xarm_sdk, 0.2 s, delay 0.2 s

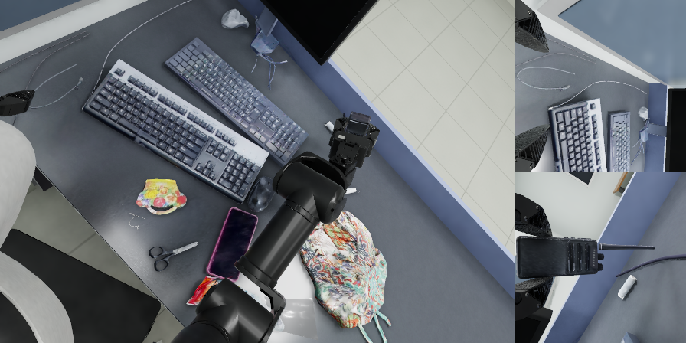R 732 -452 193, 92 -16 -35, 0 90 -43, 51. L 380 229 173, 81 -12 -58, -14 -99 0, 92. Camera 113 -159 848, 46 -15 -88, 39 -85 35
right.set_servo_cartesian([732.1, -452.3, 192.7, -129.0, 56.2, -134.0])
right.set_gripper_position(473)
left.set_servo_cartesian([380.0, 229.4, 173.1, 179.9, -54.8, -8.2])
left.set_gripper_position(850)

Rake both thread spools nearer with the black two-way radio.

right.set_servo_cartesian([751.7, -432.5, 190.6, -127.2, 56.6, -131.9])
right.set_gripper_position(96)
